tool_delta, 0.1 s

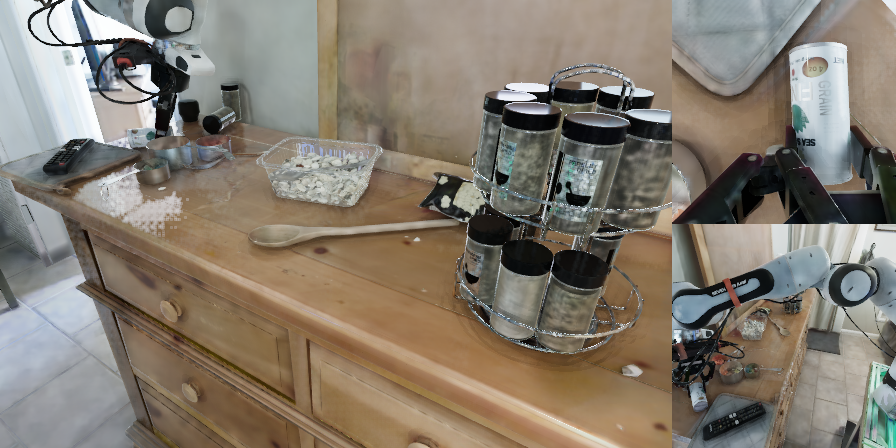R -396 316 982, -37 93 2, -19 -10 98, 41. Camera 340, -1 49 87, 100 2 0

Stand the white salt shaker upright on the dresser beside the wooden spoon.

R496497502498499498460
